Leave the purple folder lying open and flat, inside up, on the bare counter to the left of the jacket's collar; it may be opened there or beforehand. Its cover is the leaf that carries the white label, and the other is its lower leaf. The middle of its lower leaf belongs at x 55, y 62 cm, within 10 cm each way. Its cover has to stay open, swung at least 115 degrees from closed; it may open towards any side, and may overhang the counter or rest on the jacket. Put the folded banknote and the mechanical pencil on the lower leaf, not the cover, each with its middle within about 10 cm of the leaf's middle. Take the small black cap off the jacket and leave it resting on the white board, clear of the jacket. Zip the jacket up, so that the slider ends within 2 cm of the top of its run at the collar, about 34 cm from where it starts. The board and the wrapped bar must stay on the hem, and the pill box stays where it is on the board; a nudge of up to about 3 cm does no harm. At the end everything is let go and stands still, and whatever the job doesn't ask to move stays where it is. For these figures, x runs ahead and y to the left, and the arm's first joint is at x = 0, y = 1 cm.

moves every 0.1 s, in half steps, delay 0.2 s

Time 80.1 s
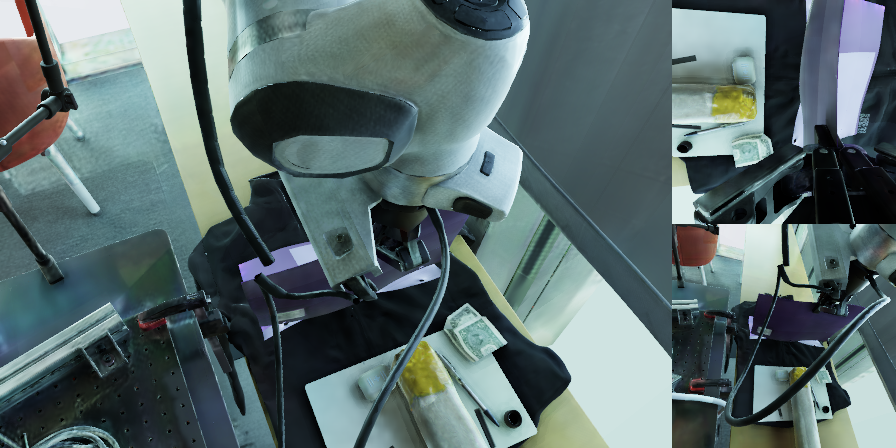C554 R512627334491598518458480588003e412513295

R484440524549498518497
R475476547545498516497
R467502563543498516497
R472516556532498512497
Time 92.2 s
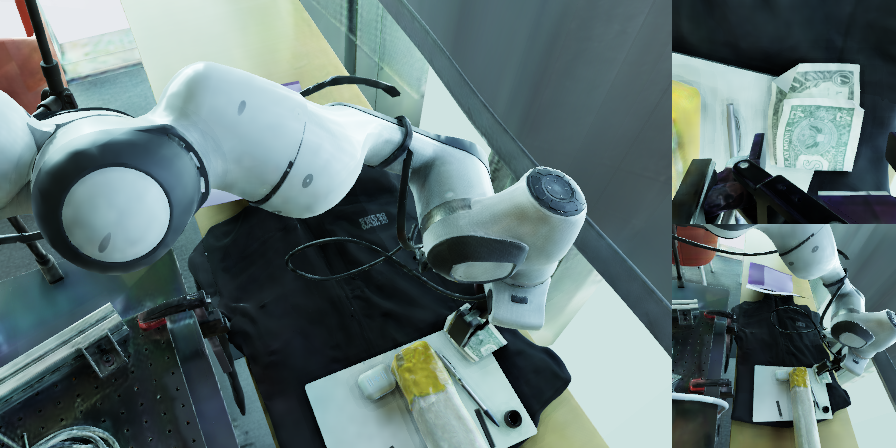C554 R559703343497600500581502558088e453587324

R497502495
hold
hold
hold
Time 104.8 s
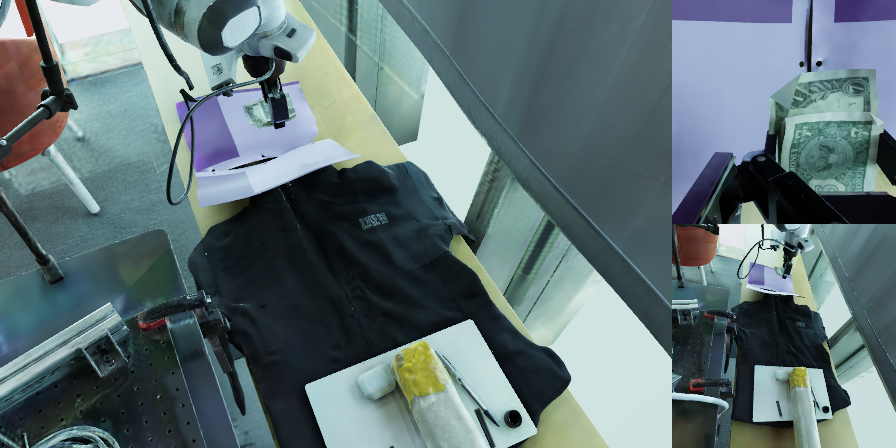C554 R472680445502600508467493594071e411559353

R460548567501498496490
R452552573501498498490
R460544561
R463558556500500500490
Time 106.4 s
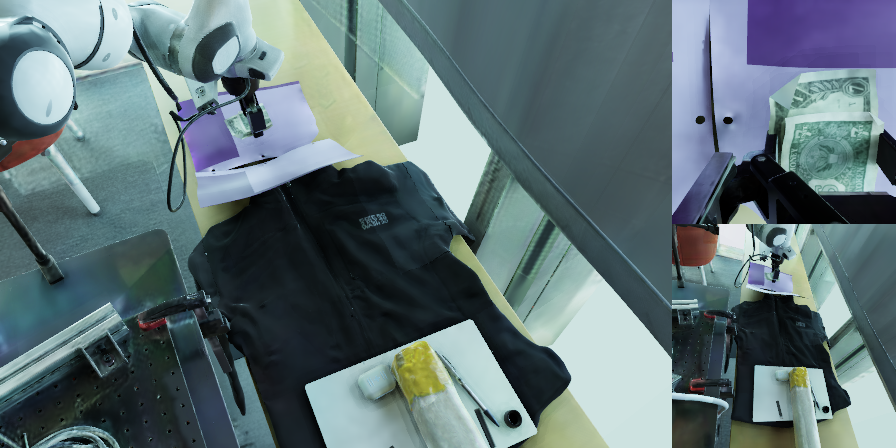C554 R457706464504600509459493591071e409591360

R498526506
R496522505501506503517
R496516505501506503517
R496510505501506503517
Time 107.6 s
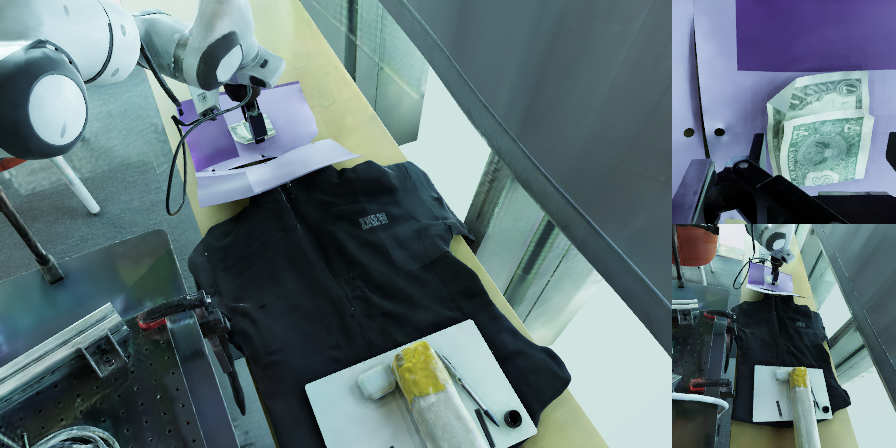C554 R457710465503599510462492592088e410597359

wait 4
R499452496
R502406492
R519376466498504499500
R531358434496510501500
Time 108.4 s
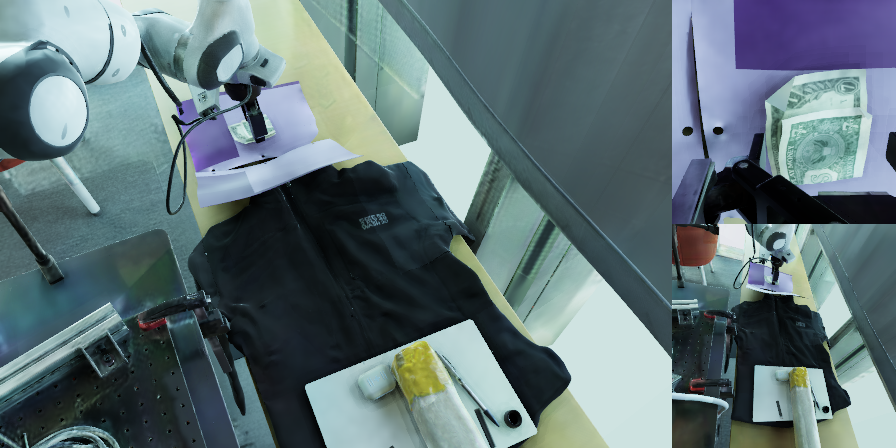C554 R457710465503599510462492592088e410597359

R540380408495514503500
R543406390492516504500
R541432385494516505500
R526458405495512503500
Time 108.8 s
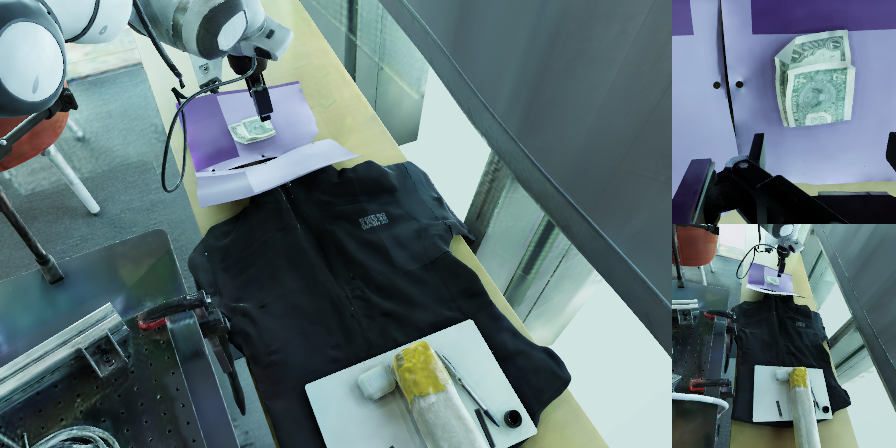C554 R464692462504599510467492594088e411580358

R522462411497512503500
R525458414499512502500
R533452410499514502500
R526456424501512503500
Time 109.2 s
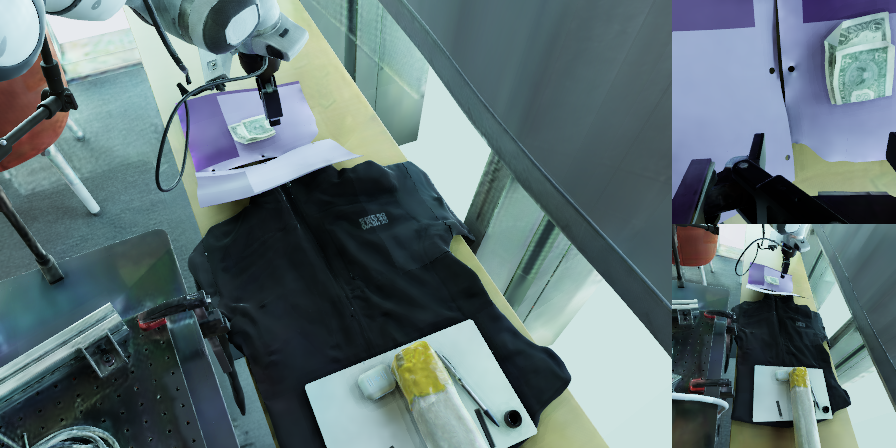C554 R470685451503600506473495596088e412567355

R529454421501514503495
R531456417501516504495
R537454411501520504500
R526462426501518504500
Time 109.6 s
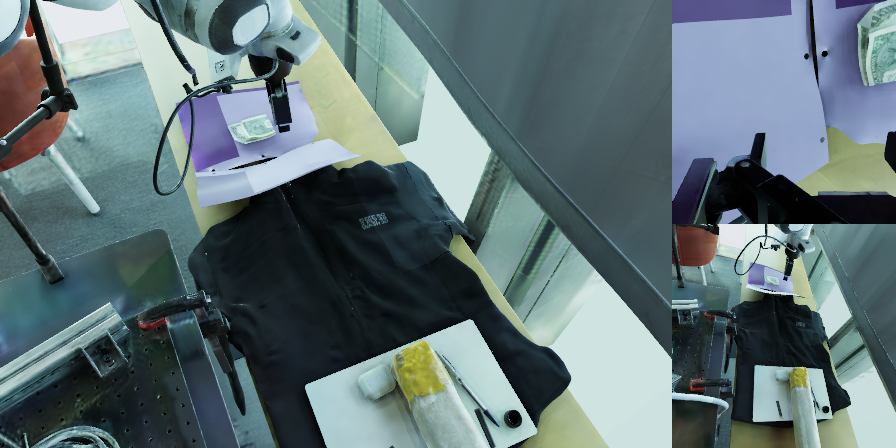C554 R476681442503600504479496598085e414560352

R527464422501520504490
R526466418501524504490
R531466409500528506493
R522472425502522507500
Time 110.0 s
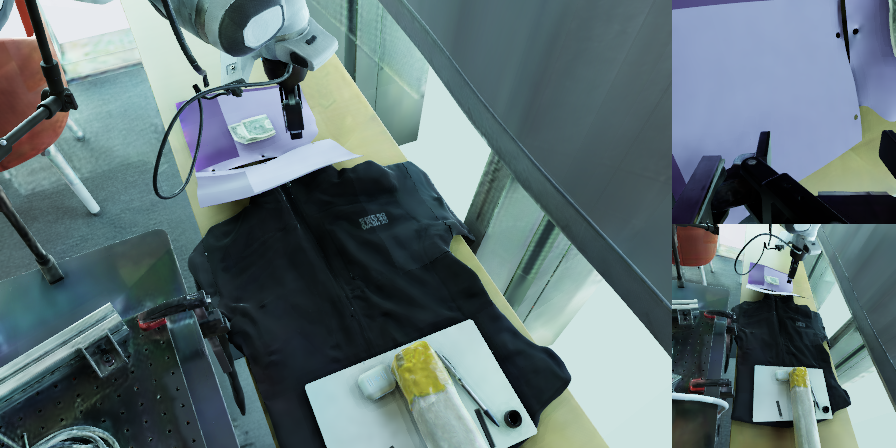C554 R483677433503600503486498599076e415554349

R525474422502526507485
R527476416499528508485
R532476407499532508487
R519478426499526508500
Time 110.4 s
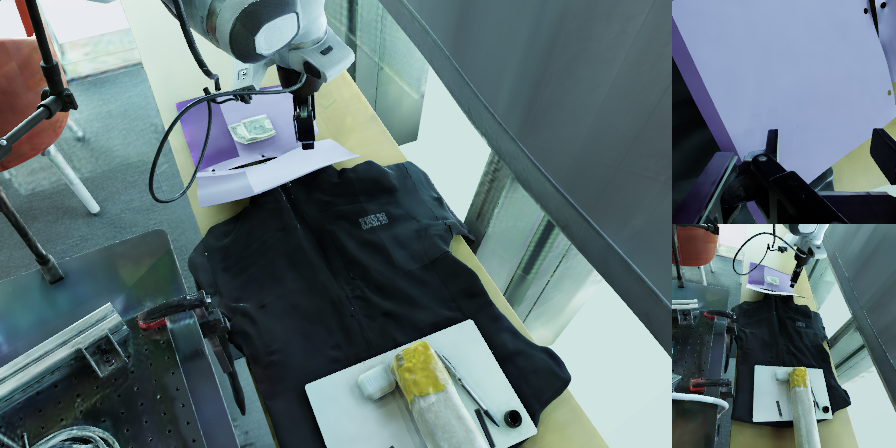C554 R490674423502600501496499600065e417551346

R522480425499528508483
R523482421499530508484
R530484413499534508487
R520486431502526507500
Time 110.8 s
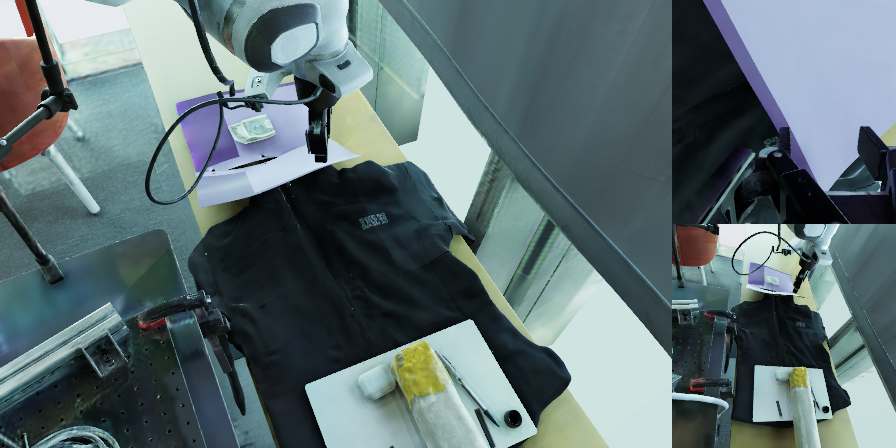C554 R495673414501600499507501600054e419549344

R522488429502526507488
R526488426502528507488
R531490417500532506491
R522488431502526507500
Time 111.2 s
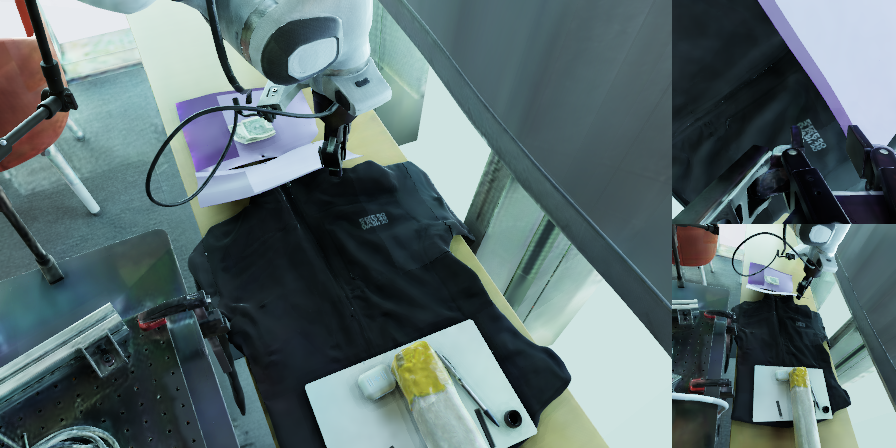C554 R503673404499600497520504598033e422548341

R526490431502526507494
R529492429502526507494
R536496421502528507495
R526496437503522505500
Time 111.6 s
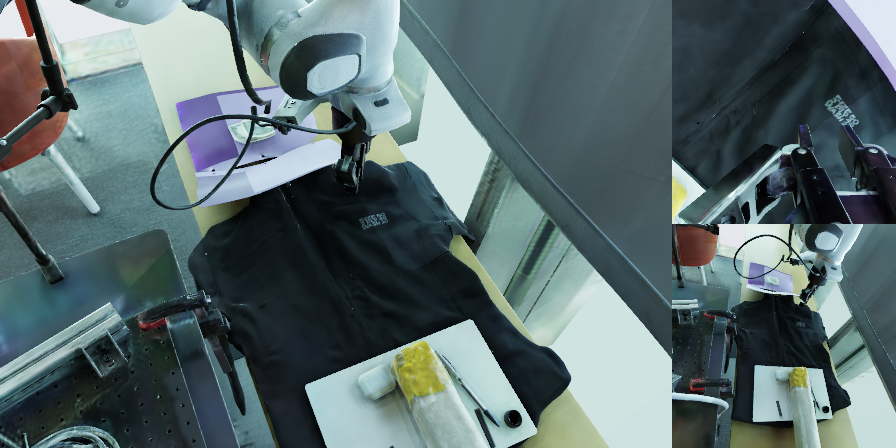C554 R509673394497600495531506595025e425548339

R531500436503522505500
R533504435503524505500
R540508427503526505500
R533508441503520503500
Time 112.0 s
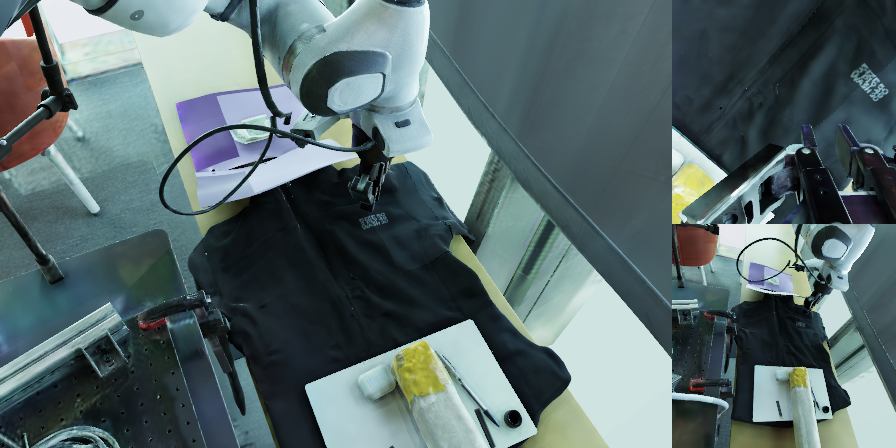C554 R515673385495600494539508592023e428547337

R540510441503520503500
R542510440503520505500
R550512434501522504500
R543510451503518503500
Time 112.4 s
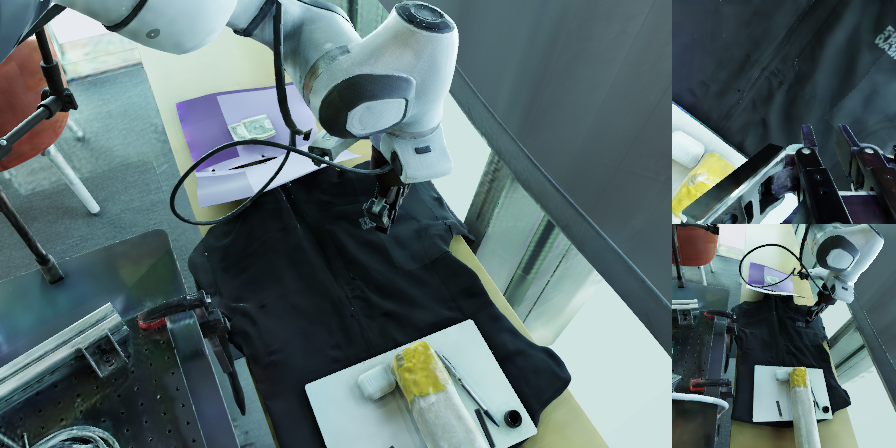C554 R520674375493600493547509588023e431548334

R548512448503520503500
R549512446503520503500
R555512438501522503500
R547510452501518503500
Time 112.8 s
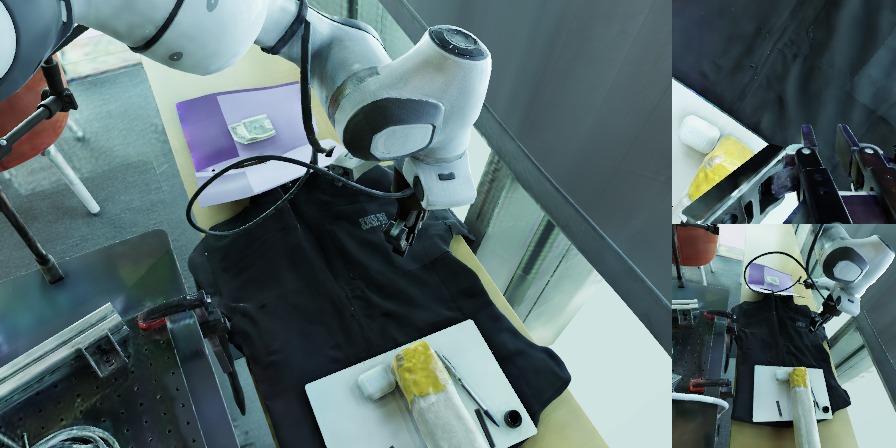C554 R527676366491599493554511584023e436550332

R550512449501520503500
R552512447503520503500
R557514439501522503500
R547512452504518501500
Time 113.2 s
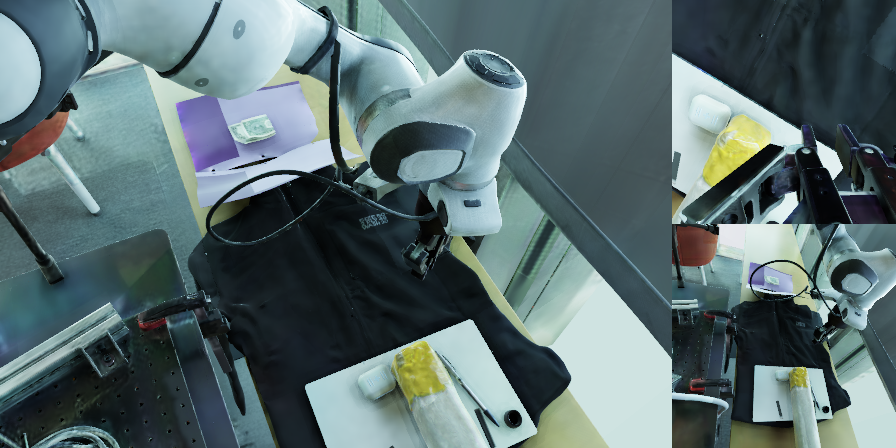C554 R534678355489599492561513578023e441554329

R552512449504518501500
R552512447504520501500
R559512439501522503500
R551510453502518501500
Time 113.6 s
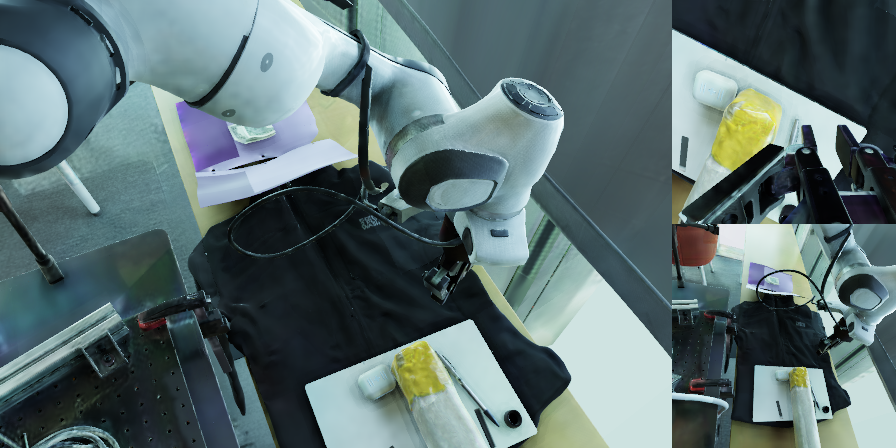C554 R541680346488599492566514573023e445559325

R553512452502518501500
R556514451502520501500
R561516442502522501500
R552514456504518501500
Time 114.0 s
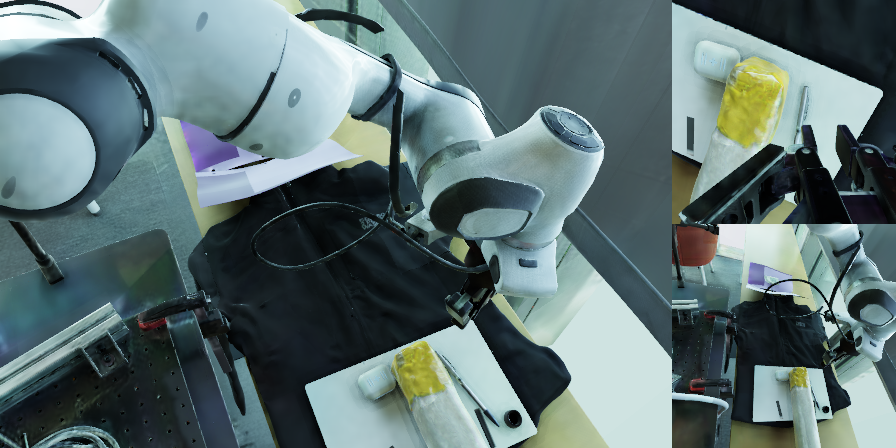C554 R548681337486599491572516567023e450564321

R546530456504516501500
R541546456504516501500
R539556458502516501500
R530546472504512499500
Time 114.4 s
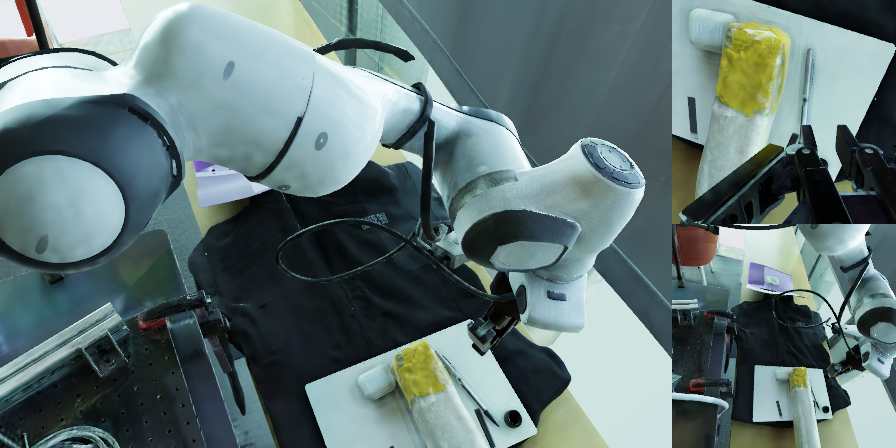C554 R554684327484598491577518561023e455571317

R519548487504508499500
R508544502507506498500
R501540511507504498500
R501536511507504498500
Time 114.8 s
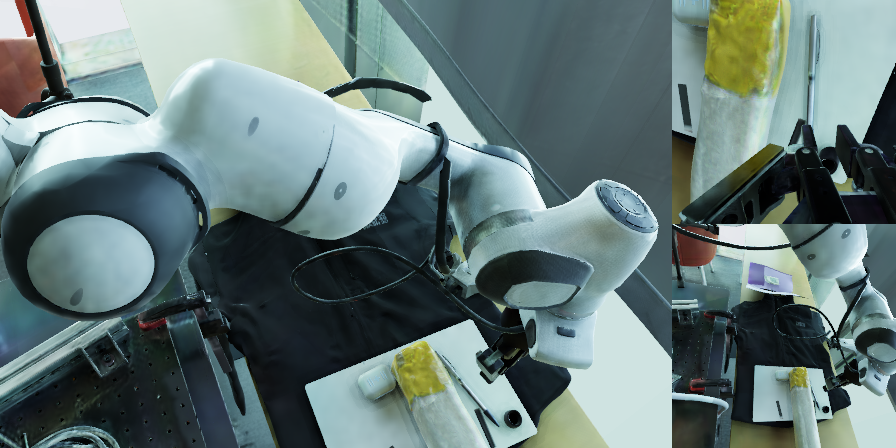C554 R557690321483598490579519558023e458578313

R505532510508504496500
R508528509506504494500
R510524509508504494500
R508522509508504494500
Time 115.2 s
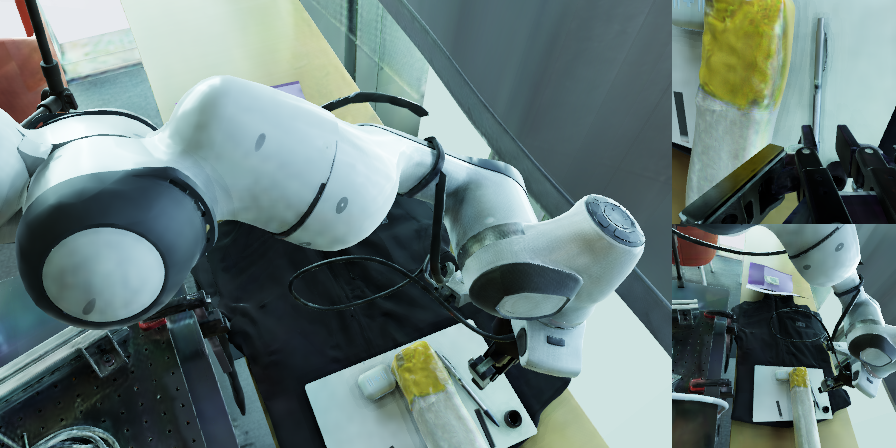C554 R555696321481598490579521557023e458581313

R508520509508504496500
R506520506508504496500
R508516507508504494500
R512510508508504494500
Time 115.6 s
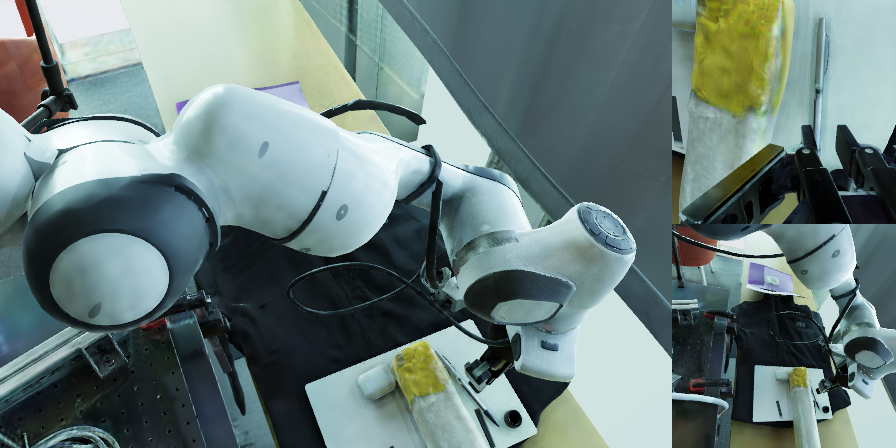C554 R554700320482598490579521557023e458583313

R512506508508504494500
R510502507508504496500
R512502508508504496500
R512502508508504496500
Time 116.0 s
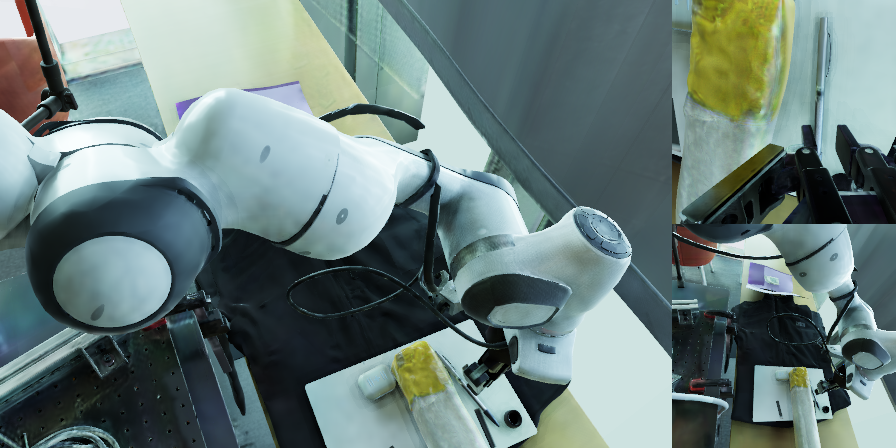C554 R554701320482598490579521557023e458584313

R511502506506504495500
R507502504
hold
hold
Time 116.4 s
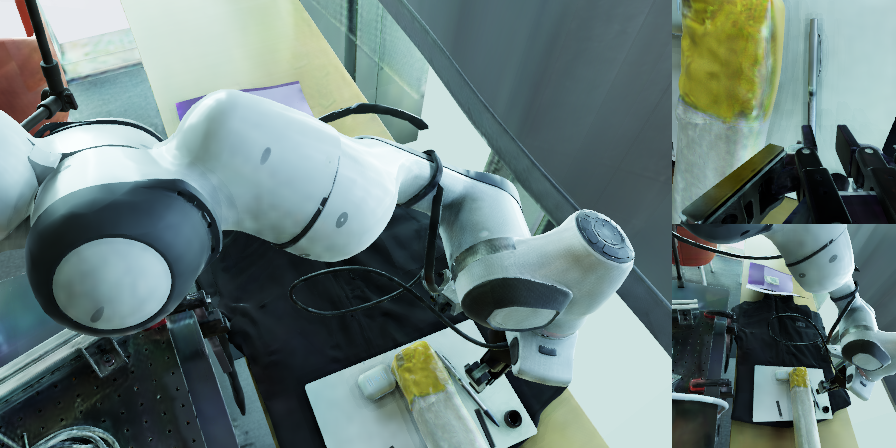C554 R555701321483598493581518556023e458584313

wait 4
R492510499500496500500
R486520498
R486520498
R484522497
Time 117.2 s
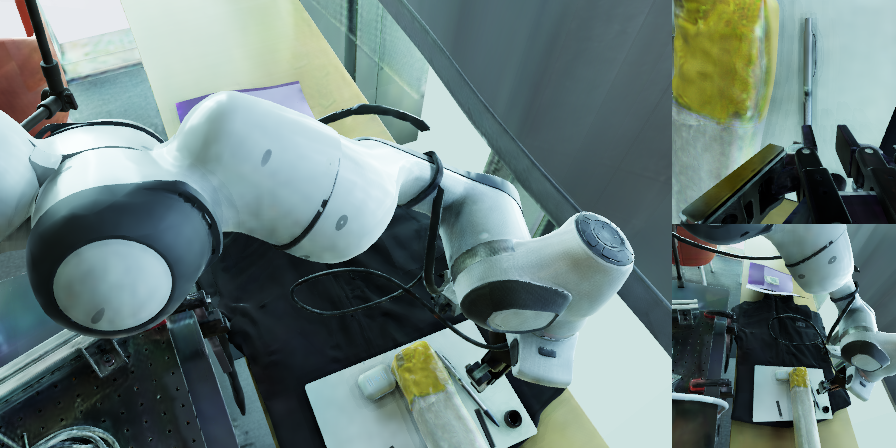C554 R556702321484598493581517556022e458584313

R484520497
R486518498
R486518498
R489516496
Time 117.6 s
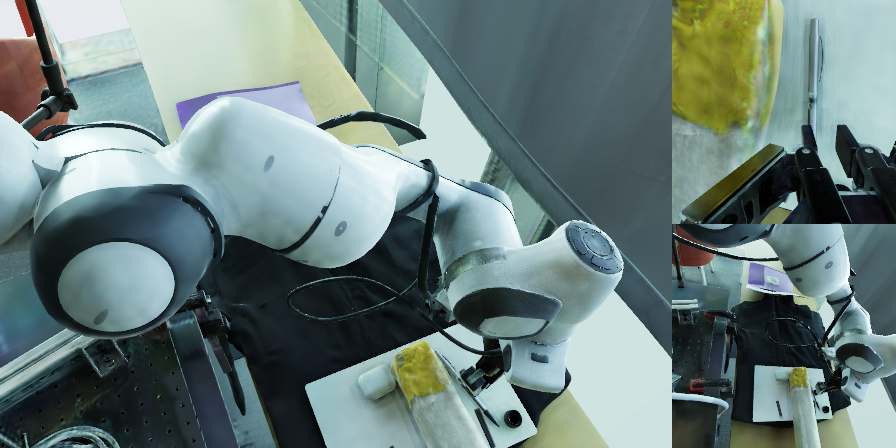C554 R554705321484599493581517556022e458585313

R489516496
R489516496
R488514498
R490510499
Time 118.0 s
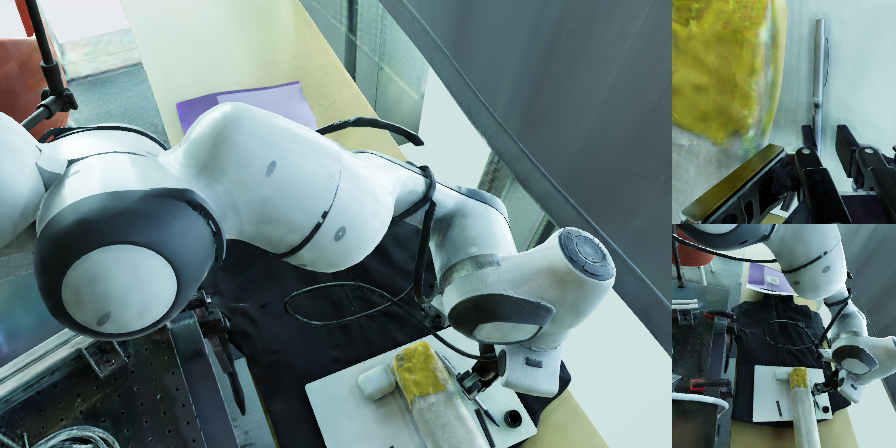C554 R553708321484598493581517556022e458586313

R490508499
R490508499
R490508499
R490508499502498501477
R490508499500498500477
R489508496499498502481
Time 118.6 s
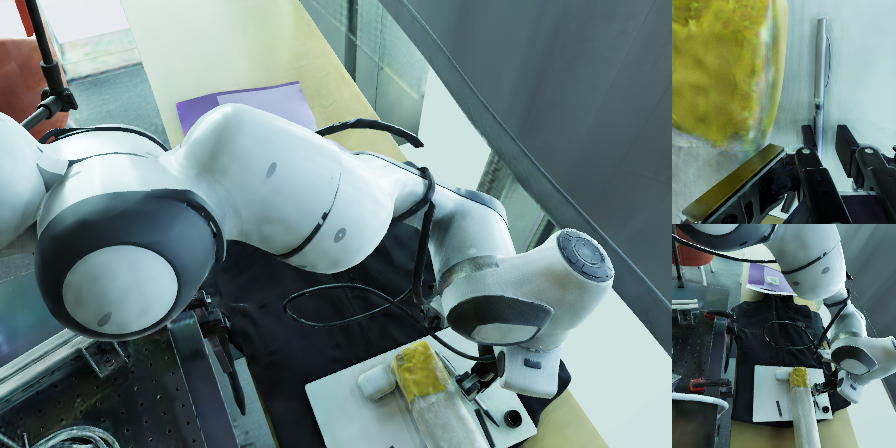C554 R553708321484599493581517557021e458586313

R485506495499500504490
R485506495499500504492
R485506495499500504492
R485506495499500504492
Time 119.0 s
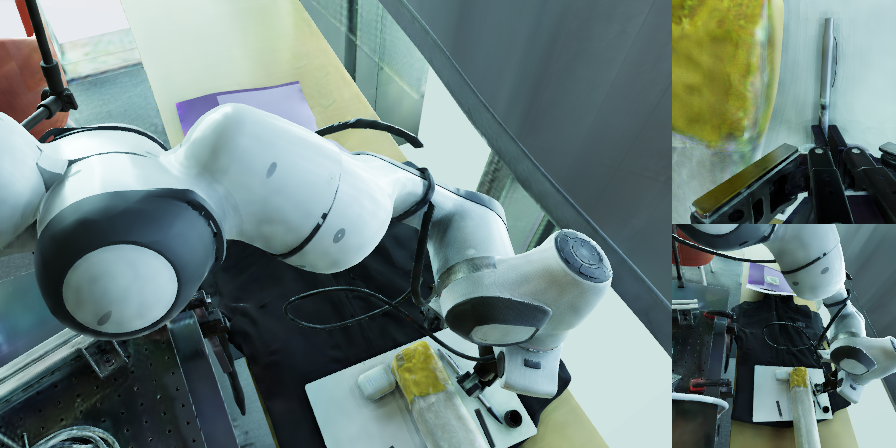C554 R554709321485599494580515557008e458586313

R485506495
R485506495
R485506495
R485506495
R485506495
R487506496
R487506496
R487506496
R487506496
R487506496
R487506496
R487506496
R487506496
R487506496
R487506496
R487506496
R487506496
R490472497
R492438498
R487394508499498504492
R482354517501494503492
R483366514
R480398504
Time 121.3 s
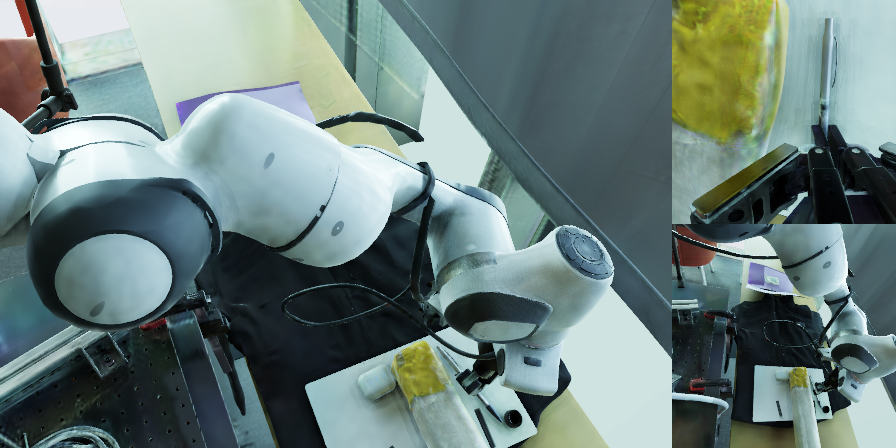C554 R553707321485599494580516558008e458584314

R480436491496498505492
R483466482494500505492
R487478481492500504492
R495478484492498504492
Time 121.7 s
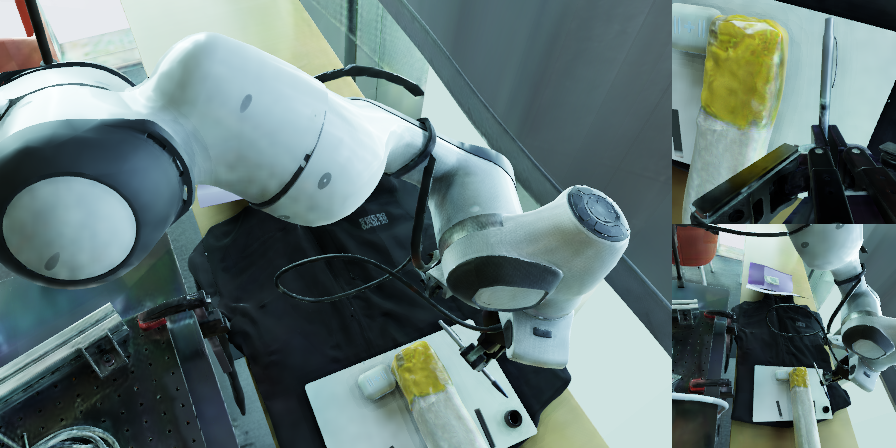C554 R552693325486599497579513559008e455572316

R499474489495498503492
R502476494
R503482499
R502492501
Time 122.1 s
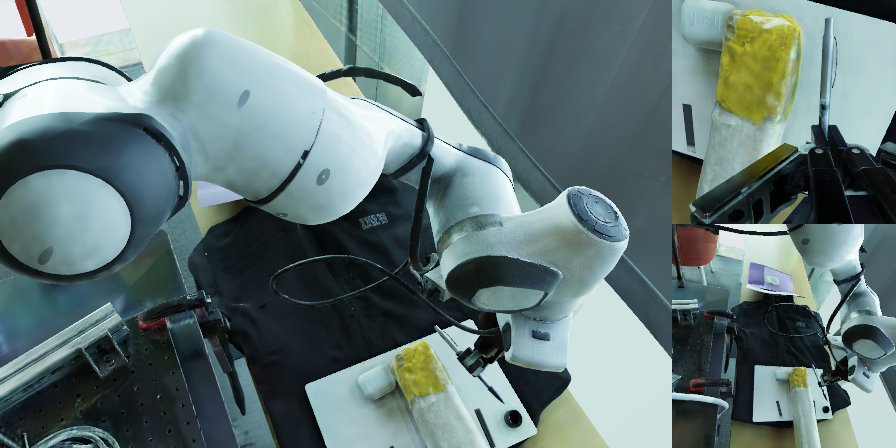C554 R551692323484599494579516560008e455571316

hold
R500506500
R500508500
R502508501
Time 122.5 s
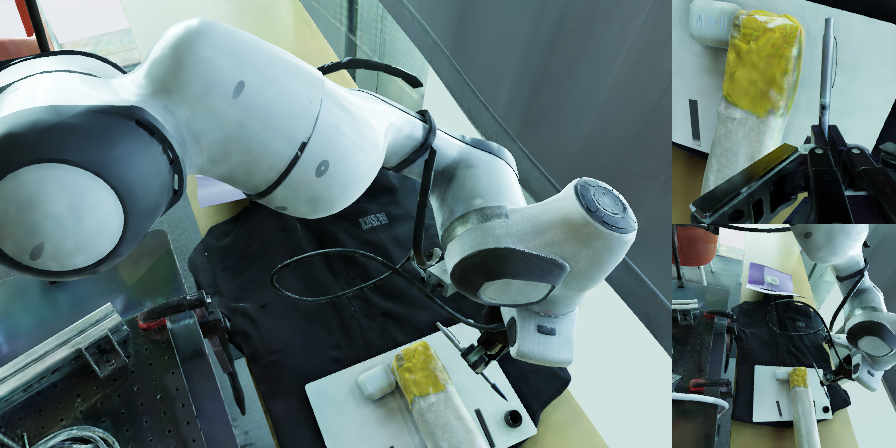C554 R551689323484599494578516560008e455569316

R502506501
R504506501
R504506501
R504506501
R503504503
R505504504
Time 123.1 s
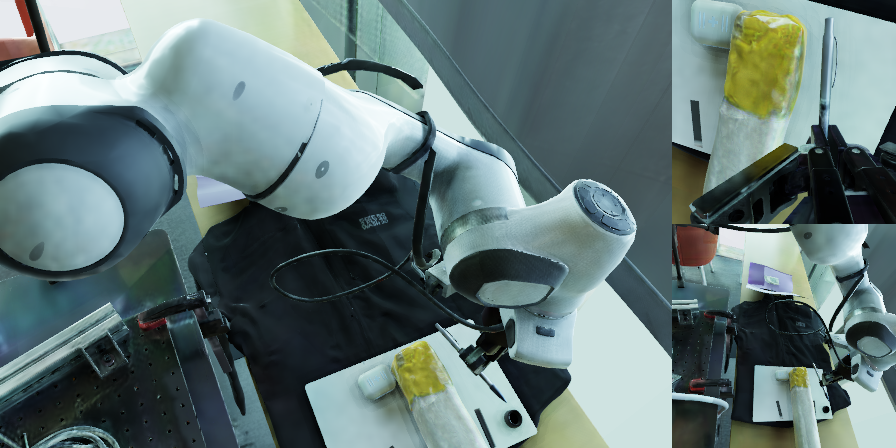C554 R551689323483598494579517560008e455569316

R505502504
R506500502
R508500502
R508500502
R490488524501494496492
R473476544503488497492
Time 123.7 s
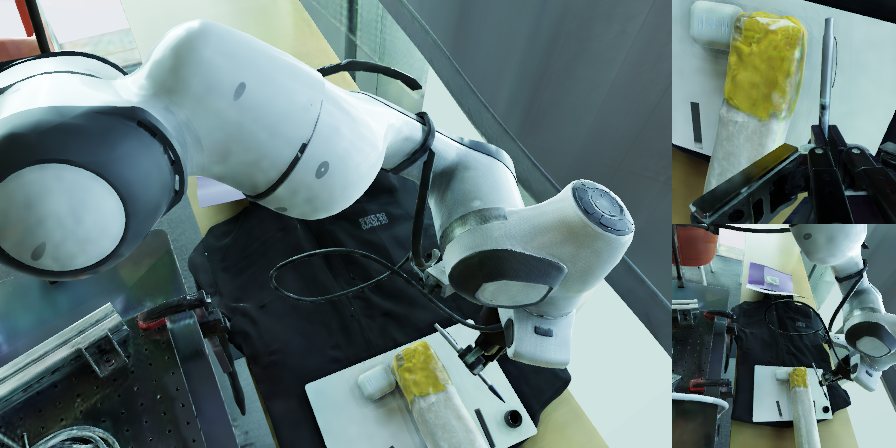C554 R550690323483598494579517559008e455570316

R457466564505482497492
R454466552506484500492
R443462555506480500492
R434462555509478499492
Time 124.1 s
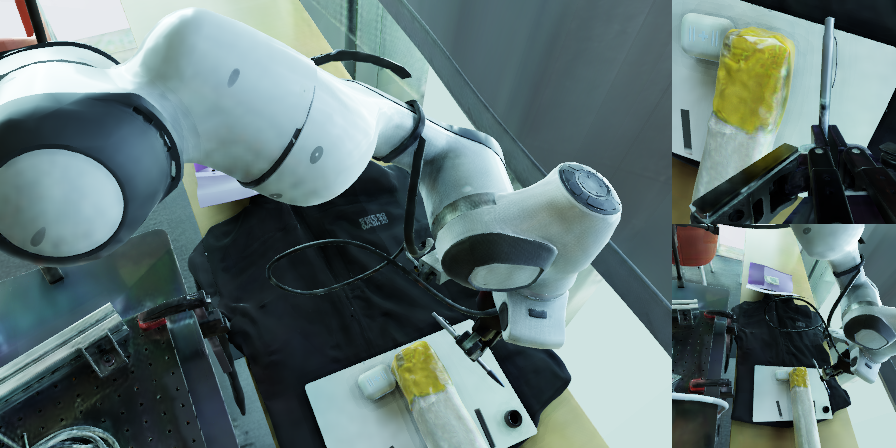C554 R550689329486599493577515562008e453568318

R426462560511474499492
R434468544508478501492
R430468547508478501492
R430466549508476501492
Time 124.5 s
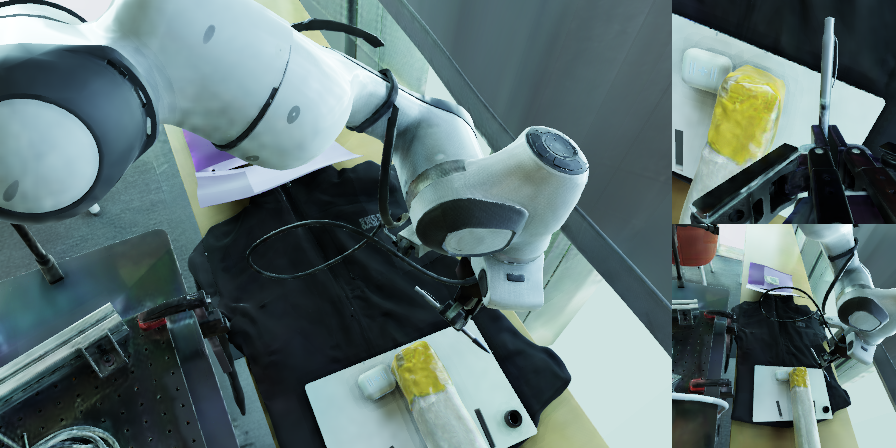C554 R545686339488599495571512569008e449562322

R425466558511474499492
R434470542508478501492
R431468545508478501492
R430468547508476501492
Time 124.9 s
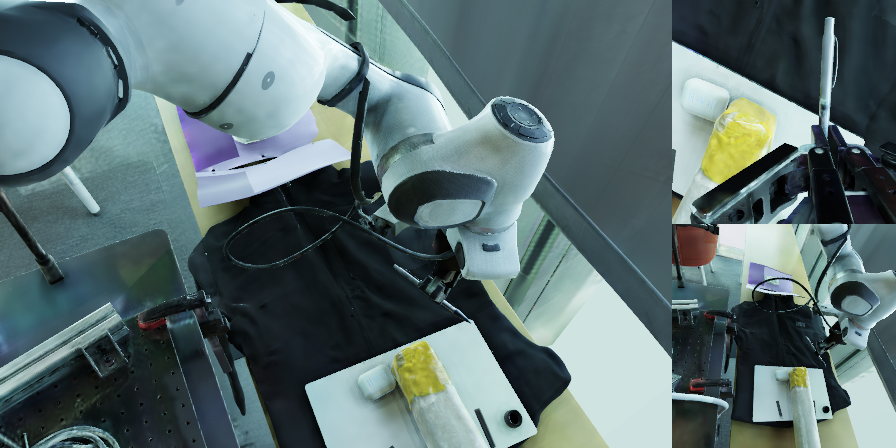C554 R538683349489599497564509576008e445557325

R427466557509474499492
R439470541507480498492
R435468544507478498492
R433468546509476499492
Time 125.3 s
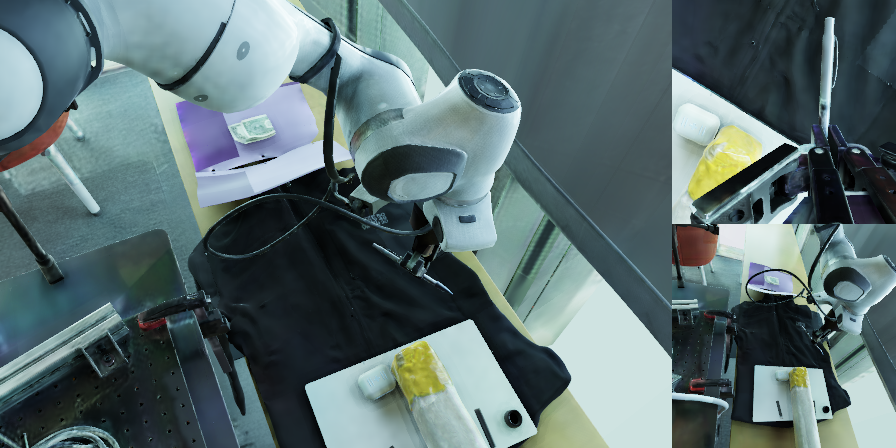C554 R531680359491600499557506582008e441552327

R428466555509474499492
R438470537506478500492
R437470541506478500492
R435470544507476498492
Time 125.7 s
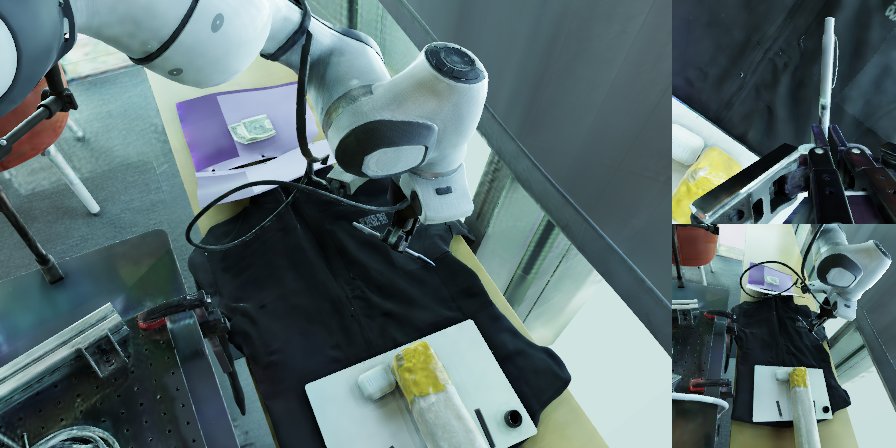C554 R525678368492600501549503587008e437548328

R430468553509474499492
R442472538507478498492
R439472539507478498492
R439474541507476498492
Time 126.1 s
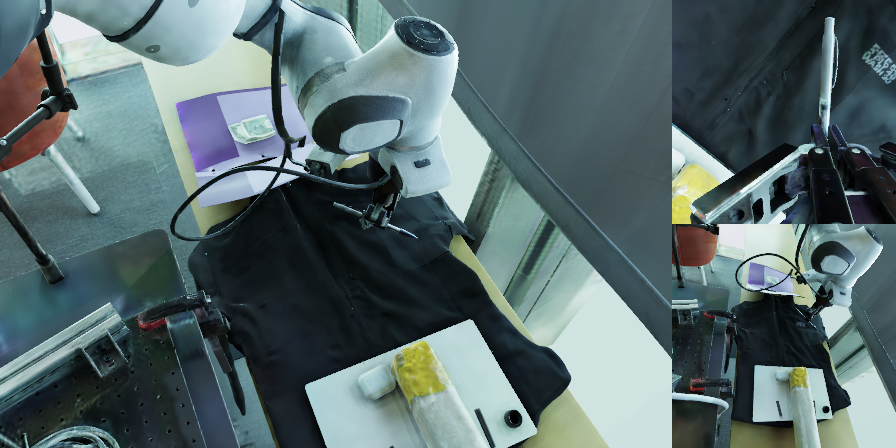C554 R518675378493600504541500591008e433545330

R432474550507472498492
R442478536507476498492
R441478540507476498492
R440480544507474498492
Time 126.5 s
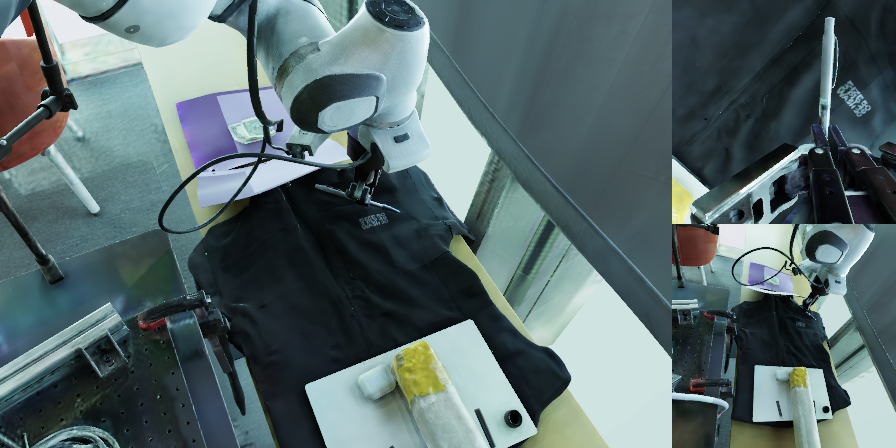C554 R511673387494600506532496595008e430543331

R436480551508470496492
R444482537507474498492
R444484539508474496492
R442486543508470496492
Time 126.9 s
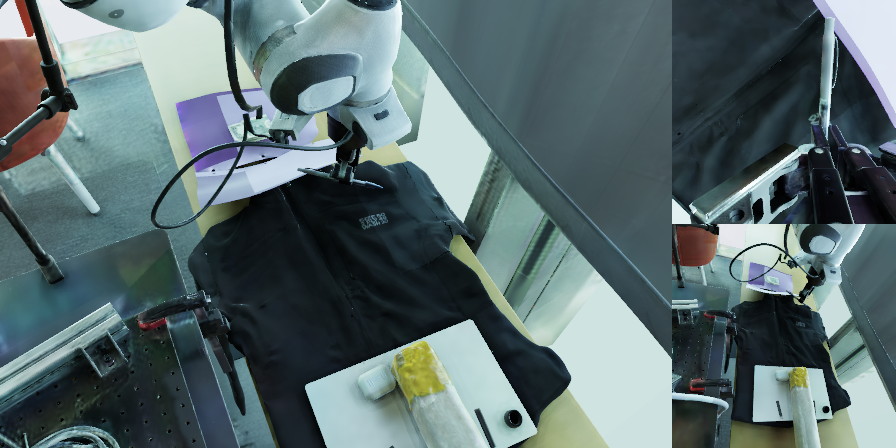C554 R504671397494599509521493597008e428541332

R438488550508468496492
R447490535507474498492
R445492539508472496492
R446494544508470496492
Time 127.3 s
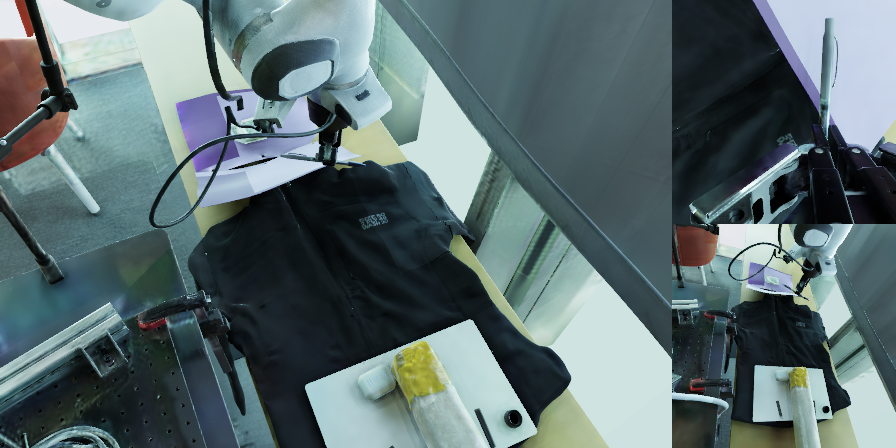C554 R498670405494599512511489599008e426541333

R441496553508466494492
R452498537506474495492
R451504541506474495492
R451508547506474495492
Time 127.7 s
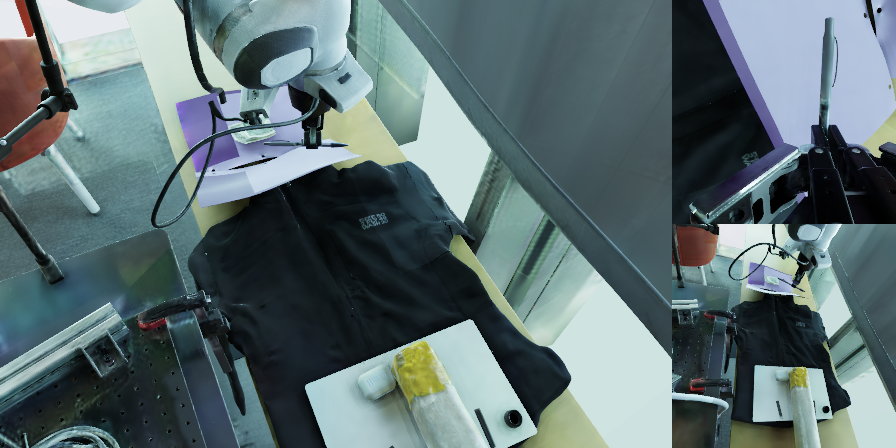C554 R490670416494599515497484599008e424541335

R448514557508472496492
R461514544506478495492
R463520551506480495492
R463524556504480495492
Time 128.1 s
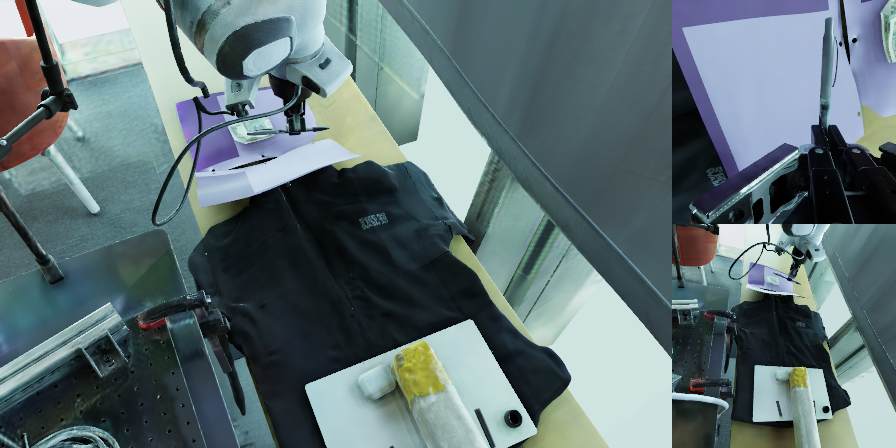C554 R482670424494598518486481597008e422542337

R458526566503480497492
R468522555503482497492
R467526559503484497492
R466530561503486497492
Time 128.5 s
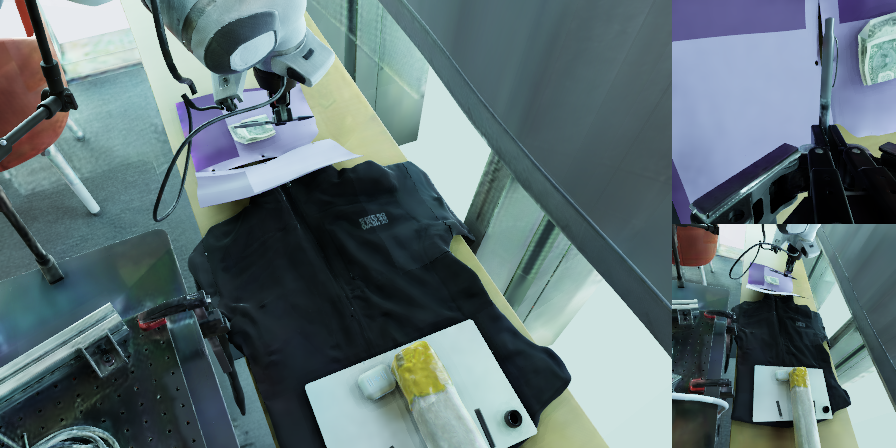C554 R476672431493598519480480596008e421544339

R461534569503488497492
R470530555503490497492
R467532559501492496492
R465534562501494496492
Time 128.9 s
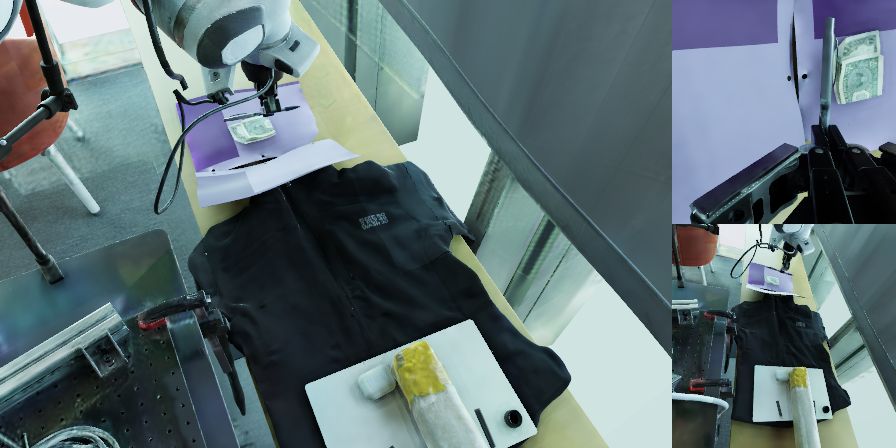C554 R469675442493598521473478594008e420549344

R460536571501494498492
R469530557
R467534559501496498492
R465536562501496498492
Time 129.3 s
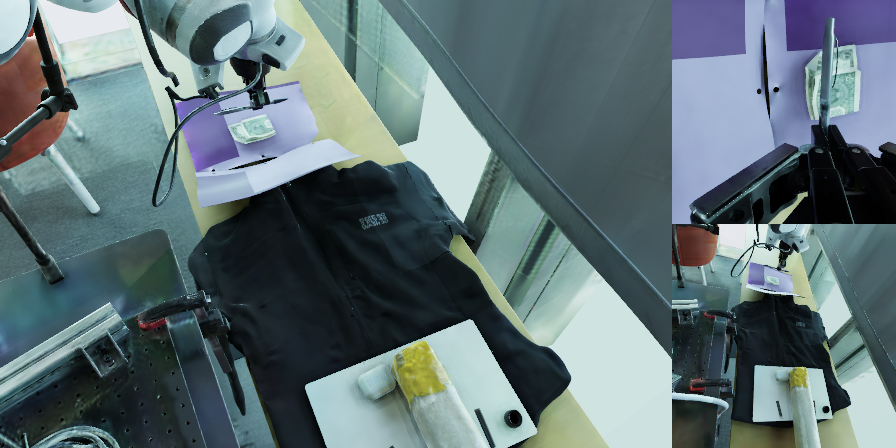C554 R463679451493597522469477592008e418555348

R459538569501494498492
R467530557
R463534557
R462534561497496501492
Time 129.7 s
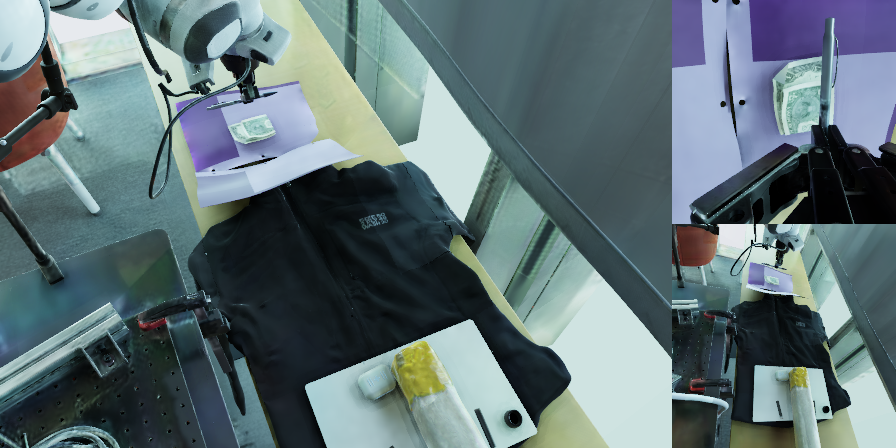C554 R458683458493597523467476591008e416561352

R457538568498494499492
R467532557
R471548552
R477562545498496499492
